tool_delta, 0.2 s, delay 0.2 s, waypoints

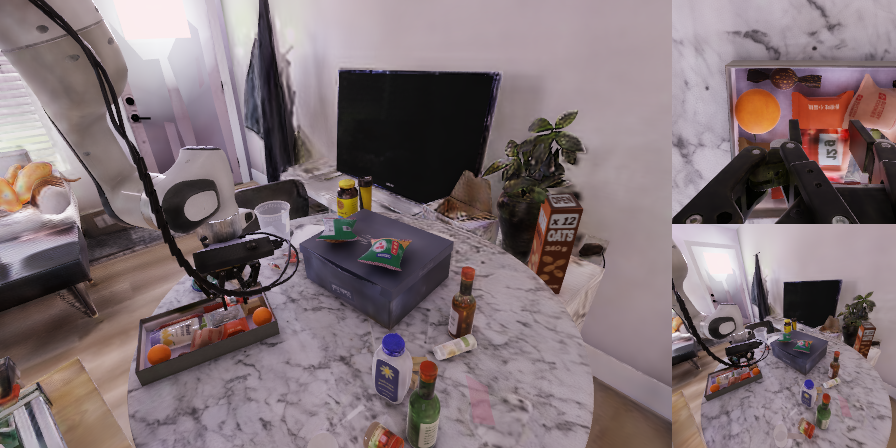R -257 487 568, -1 100 -6, -90 -4 -43, 40. Camera 588, -3 47 88, 100 6 0

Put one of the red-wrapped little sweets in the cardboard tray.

R515507551505495483460
